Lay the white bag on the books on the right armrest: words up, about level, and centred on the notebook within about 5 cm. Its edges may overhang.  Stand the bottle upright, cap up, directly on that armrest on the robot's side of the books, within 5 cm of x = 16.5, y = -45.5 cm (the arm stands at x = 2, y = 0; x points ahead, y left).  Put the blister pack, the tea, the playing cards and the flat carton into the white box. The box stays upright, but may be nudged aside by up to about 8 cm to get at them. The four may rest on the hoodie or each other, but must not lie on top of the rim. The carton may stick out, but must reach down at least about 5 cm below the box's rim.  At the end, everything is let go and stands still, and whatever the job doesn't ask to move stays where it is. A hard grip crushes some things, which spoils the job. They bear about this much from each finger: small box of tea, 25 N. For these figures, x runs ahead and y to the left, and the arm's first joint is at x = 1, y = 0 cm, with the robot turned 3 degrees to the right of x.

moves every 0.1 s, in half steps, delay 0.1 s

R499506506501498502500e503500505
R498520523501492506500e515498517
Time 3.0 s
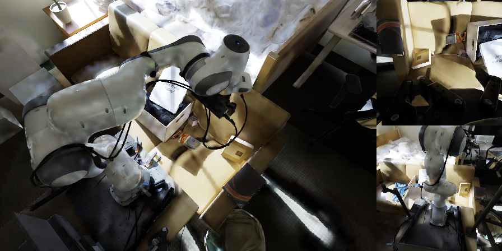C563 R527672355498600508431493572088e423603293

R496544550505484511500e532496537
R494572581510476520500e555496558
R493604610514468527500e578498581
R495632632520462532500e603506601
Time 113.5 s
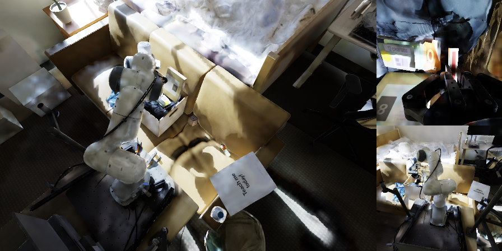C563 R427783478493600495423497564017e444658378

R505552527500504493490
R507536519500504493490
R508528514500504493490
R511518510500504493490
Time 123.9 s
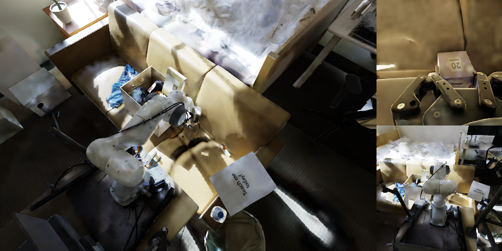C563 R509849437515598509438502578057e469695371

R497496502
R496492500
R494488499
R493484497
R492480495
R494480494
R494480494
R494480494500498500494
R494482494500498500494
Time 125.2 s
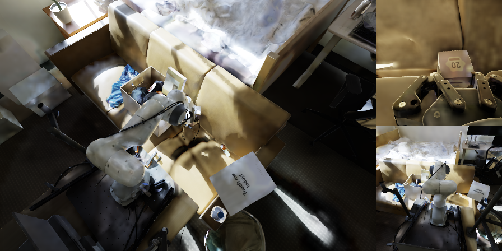C563 R508848437515598510437502578051e469694371

R497494492
R501498494
R504502495
R507506496
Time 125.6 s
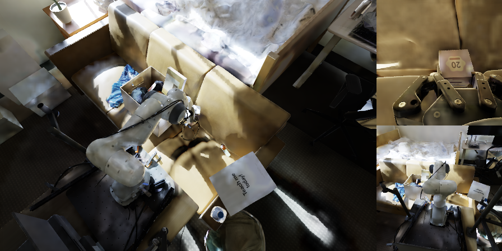C563 R507846437515598510437502578051e469691372

R500490493504500502500
R494474490506500506500
R485454483511498510500
R480438479512498511500
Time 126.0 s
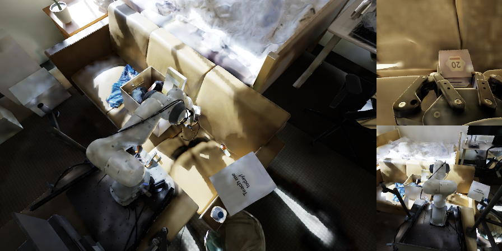C563 R507844436514598512437499578051e470689371

R477438479510498513500
R476442480509498511500
R480460487505496508500
R484476493504496507500
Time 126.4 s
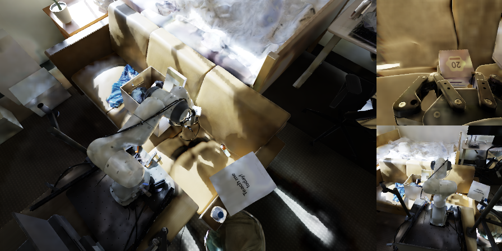C563 R505837433511598517438493578051e473682369

R487488498501496506500
R492496503502496503500
R496498505
R499498506
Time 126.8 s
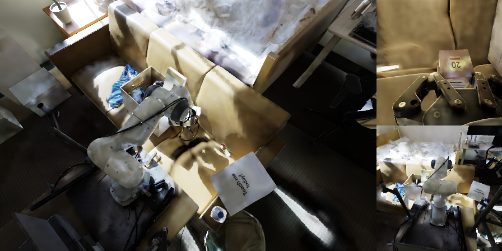C563 R503835432509598517438492578051e474679369

R500498504
R502500503
hold
hold
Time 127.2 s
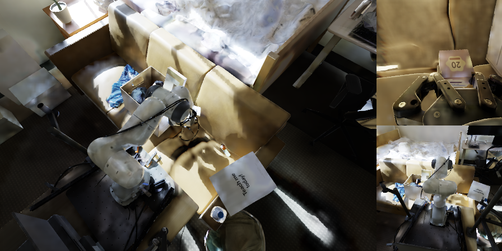C563 R503835432508598518437491577051e474679368

hold
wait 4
R501480494
R503458489
R500410474
